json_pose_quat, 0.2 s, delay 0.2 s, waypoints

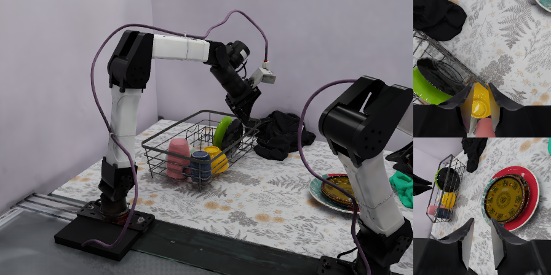R 253 -338 181, 83 49 -26, 15 -65 -75, 26. L 380 74 189, 40 -48 -78, -85 -52 -11, 22. Camera -684 -224 579, 86 35 -38, 37 -93 0
{"right": {"position": [0.253, -0.338, 0.181], "rotation": [0.395, -0.782, 0.139, -0.461], "gripper": 0.026}, "left": {"position": [0.380, 0.074, 0.189], "rotation": [0.115, 0.814, -0.476, 0.312], "gripper": 0.022}}

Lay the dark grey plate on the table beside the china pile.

{"right": {"position": [0.253, -0.338, 0.180], "rotation": [0.397, -0.782, 0.139, -0.460]}, "left": {"position": [0.378, 0.111, 0.188], "rotation": [0.173, 0.874, -0.377, 0.252]}}
